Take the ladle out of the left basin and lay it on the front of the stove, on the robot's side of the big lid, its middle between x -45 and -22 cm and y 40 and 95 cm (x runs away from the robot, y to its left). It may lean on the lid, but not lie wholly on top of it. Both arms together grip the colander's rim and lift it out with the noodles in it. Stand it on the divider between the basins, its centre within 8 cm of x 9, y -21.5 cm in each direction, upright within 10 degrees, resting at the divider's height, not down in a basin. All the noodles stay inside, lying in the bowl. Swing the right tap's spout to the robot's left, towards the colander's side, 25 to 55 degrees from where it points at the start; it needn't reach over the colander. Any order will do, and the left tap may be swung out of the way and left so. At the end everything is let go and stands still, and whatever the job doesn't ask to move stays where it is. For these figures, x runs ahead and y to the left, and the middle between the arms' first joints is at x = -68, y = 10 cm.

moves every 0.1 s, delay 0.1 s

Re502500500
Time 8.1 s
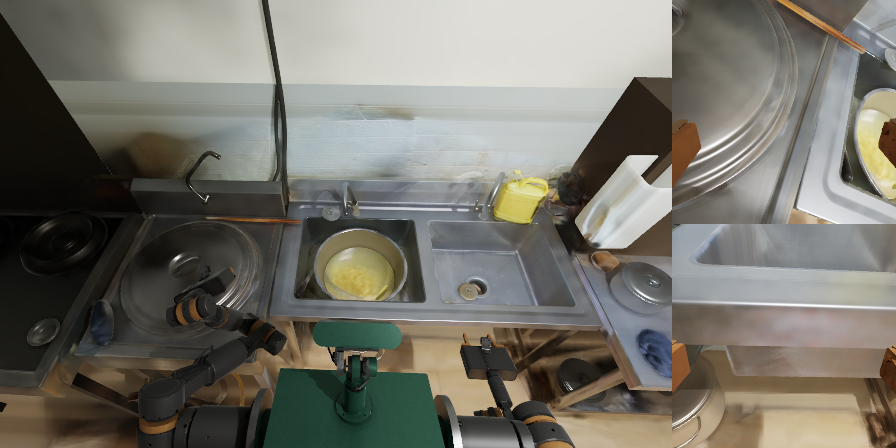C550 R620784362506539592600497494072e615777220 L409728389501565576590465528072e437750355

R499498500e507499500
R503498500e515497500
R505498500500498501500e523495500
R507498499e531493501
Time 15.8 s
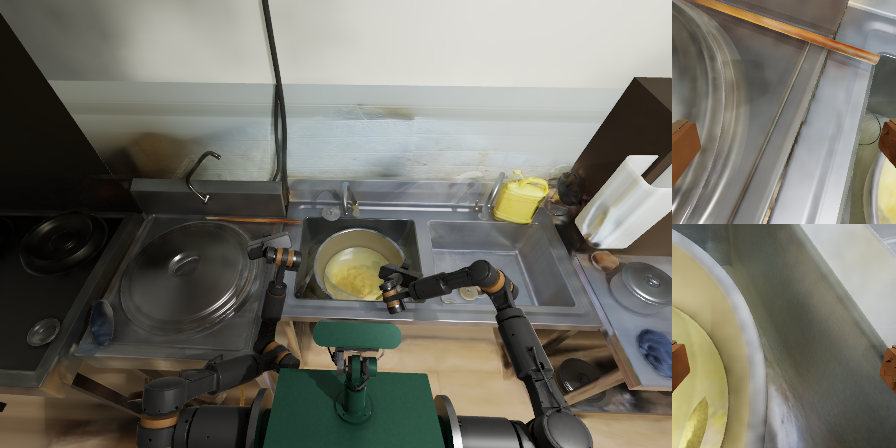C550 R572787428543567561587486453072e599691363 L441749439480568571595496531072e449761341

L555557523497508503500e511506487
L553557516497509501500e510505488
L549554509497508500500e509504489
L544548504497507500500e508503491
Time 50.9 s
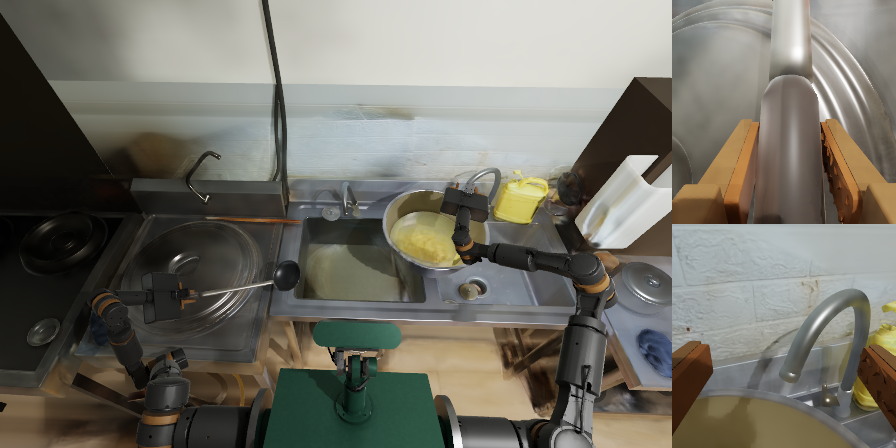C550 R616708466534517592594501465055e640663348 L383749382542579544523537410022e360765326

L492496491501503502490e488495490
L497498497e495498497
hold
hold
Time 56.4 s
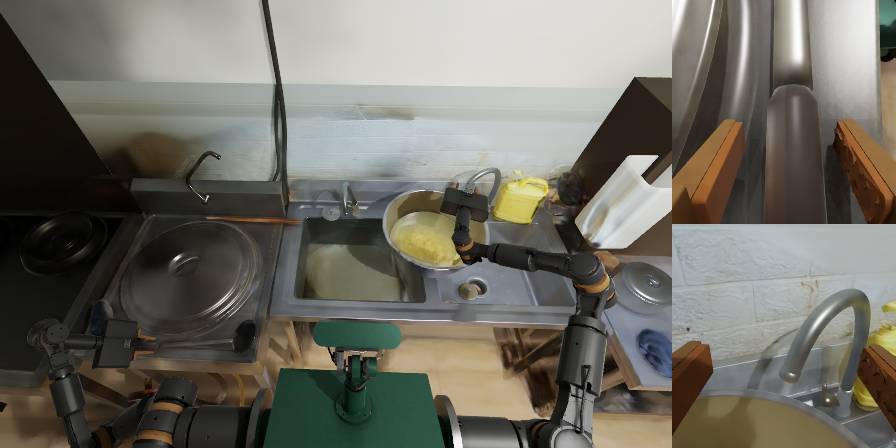C550 R616708466534517592594501465055e640663348 L346782354561576522506524403035e341762281

hold
L499490499
L498480498
L495467497
L493457497
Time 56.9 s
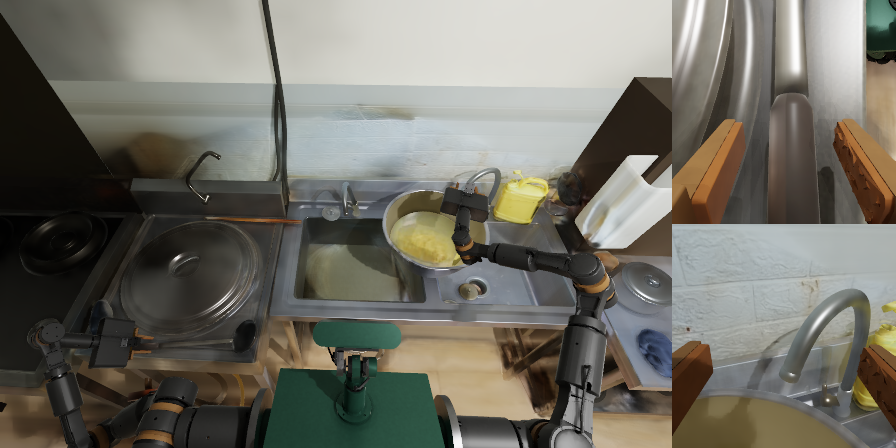C550 R616708466534517592594501465055e640663348 L346776353562576521506523403035e339759282

L491454497
L491453496
L495474499
L498494501
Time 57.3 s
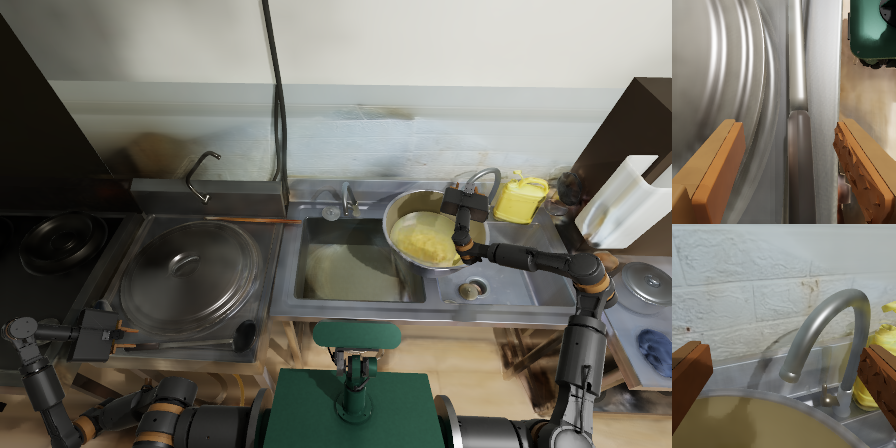C550 R616708466534517592594501465055e640663348 L343758351561576522506523403035e333751286

hold
hold
hold
hold
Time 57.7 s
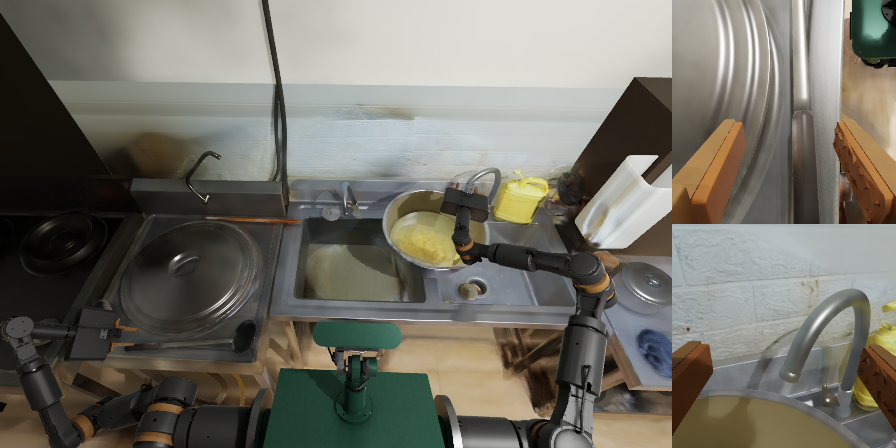C550 R616708466534517592594501465055e640663348 L343757351561576522506524403035e333750286

hold
hold
hold
hold
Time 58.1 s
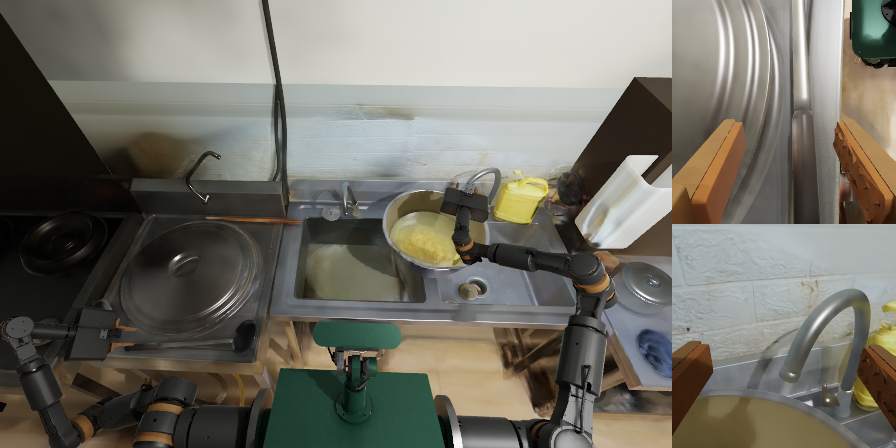C550 R616708466534517592594501465055e640663348 L343757351561576522506524403035e333750286

hold
hold
hold
hold
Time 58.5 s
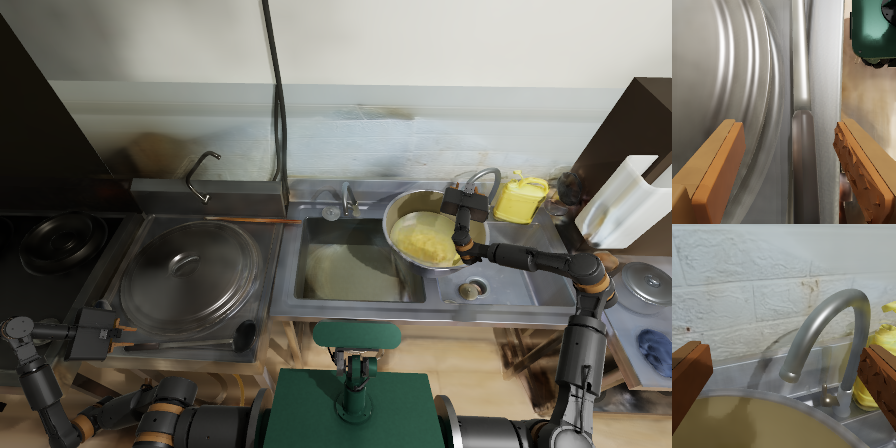C550 R616708466534517592594501465055e640663348 L343757351561576522506524403035e333750286

done
